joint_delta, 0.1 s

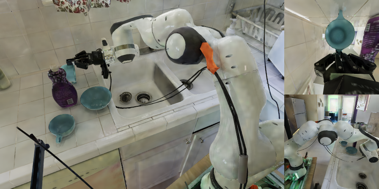R joints -15 49 23 -82 90 117 -132, 792 242 140, 35 94 -1, -94 35 -2, 9. Camera -20 378 659, 58 -41 -71, -58 -81 0

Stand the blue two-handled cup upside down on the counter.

R517464457458429552545491
